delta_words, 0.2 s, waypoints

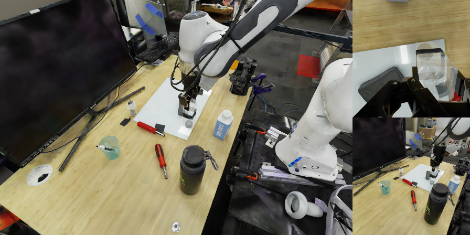R 59 542 559, 2 100 -3, -57 -1 -82, 47. Camera 717, 0 74 67, 100 0 0

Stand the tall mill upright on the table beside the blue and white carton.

R right 38 up 4 near 28 tipaway 1 ccw 5 tipleft 1 close 40
